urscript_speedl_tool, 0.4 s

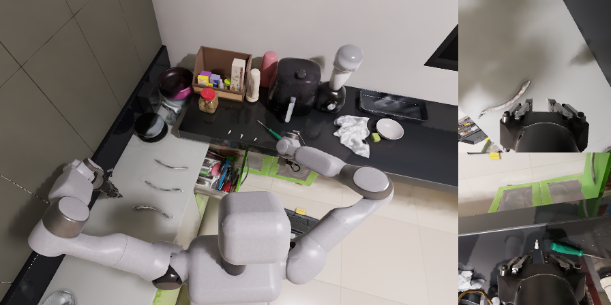R 335 1101 741, 26 76 60, -92 1 39, 17. L -496 1126 453, 13 98 12, -65 0 76, 27. Camera 1268, 1 85 52, 100 -2 0

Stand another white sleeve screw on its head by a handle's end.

speedl(in_tool([0.003, 0.005, 0.061, -0.01, 0.00, 0.00]), a=5) # right
rq_move(205) # right
speedl(in_tool([0.000, 0.000, 0.000, 0.00, 0.00, 0.00]), a=5) # left
rq_move(172) # left
